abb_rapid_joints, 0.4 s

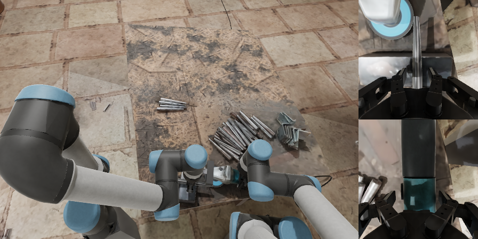R joints -226 -111 153 -132 -90 91, 239 -230 53, 0 0 -100, -100 4 0, 84. L joints -201 -88 133 -135 -90 10, 188 -9 65, 0 0 -100, -100 4 0, 43. Camera -104 37 1010, 54 3 -84, 9 -100 3
T_ROB_R: MoveAbsJ [-226.4,-111.5,153.3,-131.8,-90.1,91.4], vmax, fine, tool0;
T_ROB_R: g_MoveTo 84.4;
T_ROB_L: MoveAbsJ [-201.5,-87.7,132.9,-135.0,-89.9,10.1], vmax, fine, tool0;
T_ROB_L: g_MoveTo 43.3;

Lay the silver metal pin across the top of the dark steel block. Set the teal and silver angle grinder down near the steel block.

T_ROB_R: MoveAbsJ [-226.3,-116.3,150.3,-124.0,-90.1,91.5], vmax, fine, tool0;
T_ROB_R: g_MoveTo 84.5;
T_ROB_L: MoveAbsJ [-201.5,-91.2,131.0,-129.8,-89.9,10.1], vmax, fine, tool0;
T_ROB_L: g_MoveTo 85.0;
